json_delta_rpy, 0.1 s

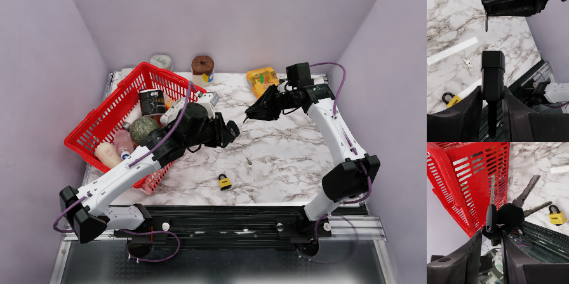R 346 -95 266, 31 67 -68, -35 -58 -73, 25. L 234 -6 298, 54 -71 -45, -42 -69 59, 24. Camera -151 56 973, 47 -2 -88, 0 -100 2

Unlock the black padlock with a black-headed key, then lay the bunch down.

{"right": {"position": {"x": -3.8, "y": 2.6, "z": -0.3}, "grip": 0.00}, "left": {"grip": 0.00}}
